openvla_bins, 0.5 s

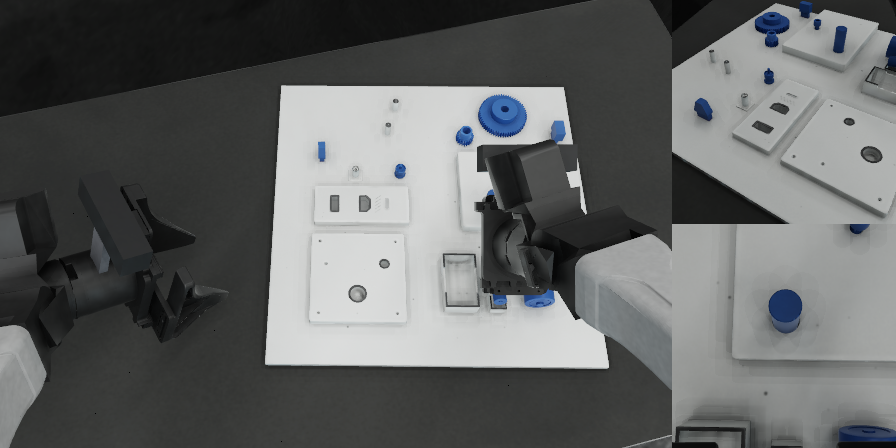R 183 63 771, -1 -2 100, 100 0 1, 11. L -144 48 726, 78 -25 57, 53 76 -38, 73. Camera 763, -1 -44 -90

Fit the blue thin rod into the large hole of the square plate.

128 127 128 128 128 127 0 128 128 128 128 128 128 252
